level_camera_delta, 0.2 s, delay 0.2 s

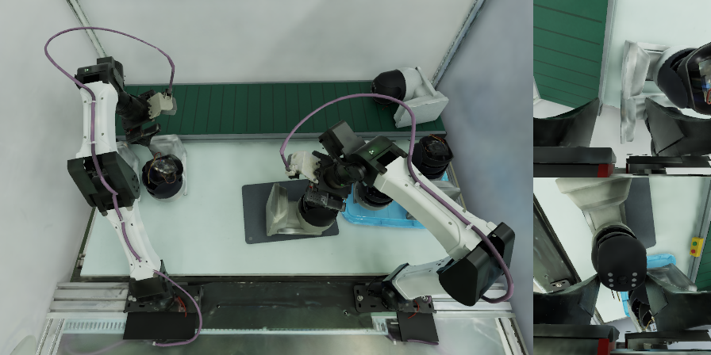R 140 754 401, -35 91 22, 19 -16 97, 73. L -367 765 614, 30 93 22, 23 16 -96, 77. Camera 951, -2 86 51, 100 2 0

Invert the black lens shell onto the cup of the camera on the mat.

R499500490499500499460 L500500500500500500499
